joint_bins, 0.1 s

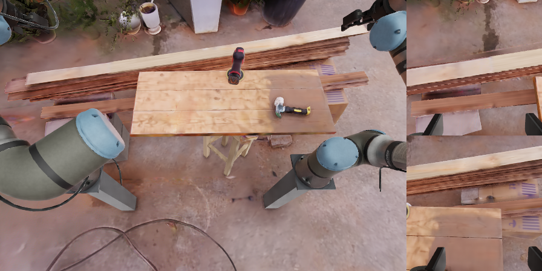R joints -74 -55 -110 -78 85 13, 378 -554 1129, 48 3 -88, 4 -100 -1, 87. L joints -49 -54 -110 -83 73 36, 382 552 1125, 49 1 -87, 3 -100 0, 88. Camera -301 -19 1667, 45 -1 -89, -1 -100 0

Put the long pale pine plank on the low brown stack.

120 118 129 135 133 112 254 119 123 125 137 135 110 255
